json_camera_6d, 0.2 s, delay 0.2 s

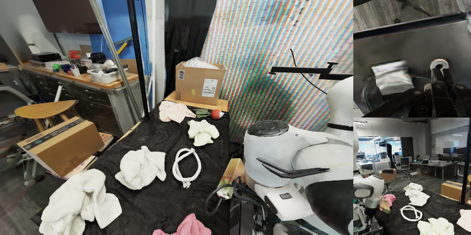R 276 330 361, 25 91 34, 63 -42 65, 0. Camera 481, 3 -82 -57
{"arm": {"position": [0.276, 0.330, 0.361], "rotation": [-0.731, -0.050, 0.680, 0.634, -0.418, 0.651], "gripper": 0.000}}

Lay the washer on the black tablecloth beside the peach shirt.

{"arm": {"position": [0.264, 0.333, 0.368], "rotation": [-0.728, -0.053, 0.683, 0.637, -0.422, 0.646], "gripper": 0.000}}
